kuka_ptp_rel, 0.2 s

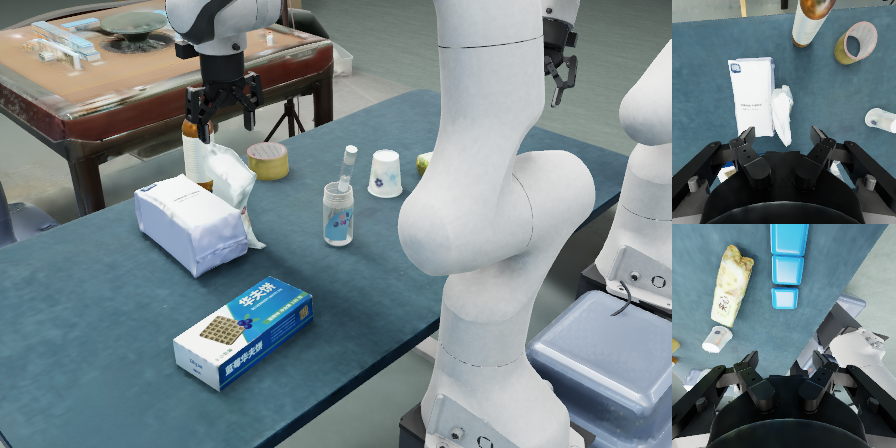R joints -2 -18 -28 -148 12 111 -5, 320 -356 211, -13 45 -88, -96 -28 0, 85. L joints -14 14 9 -110 -2 124 -45, 604 191 221, 0 1 -100, -8 -100 -1, 85. Camera -386 902 758, 61 -60 -52, -71 -71 0

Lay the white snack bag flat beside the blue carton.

R: GRIP(84.6)
L: PTP_REL {A1 0.15, A2 1.49, A3 -0.17, A4 -1.20, A5 -0.29, A6 2.73, A7 0.21}
